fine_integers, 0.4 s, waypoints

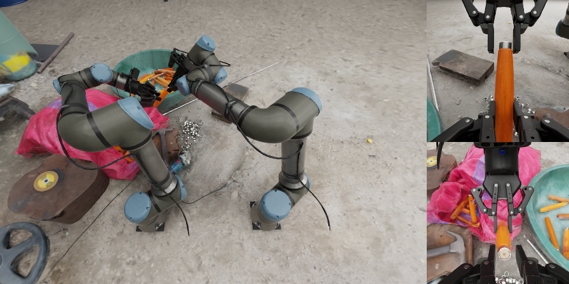R 567 188 359, 0 69 -73, 100 0 0, 32. L 565 259 299, 0 -84 -55, -100 0 0, 26. Camera -199 -45 1006, 55 1 -84, -1 -100 -2
56654,18814,35911,-17832,-17737,-7069,3159,56533,25928,29933,16262,-16186,8770,2608

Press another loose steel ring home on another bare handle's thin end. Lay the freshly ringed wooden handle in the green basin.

58615,14795,36911,-16151,-20135,-5428,3198,59562,28899,29933,17511,-17421,7431,0
